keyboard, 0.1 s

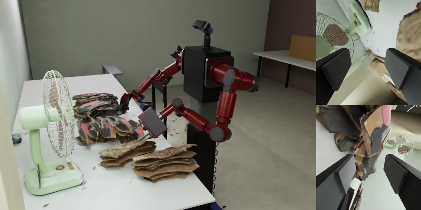R -302 831 2138, -30 26 -92, 14 -94 -31, 46. L -108 675 1393, -78 51 -36, 61 74 -28, 52. Camera 924, 0 34 94, 100 0 0

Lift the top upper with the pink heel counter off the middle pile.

R> f3 s5 x15 L> r1 w2 x1
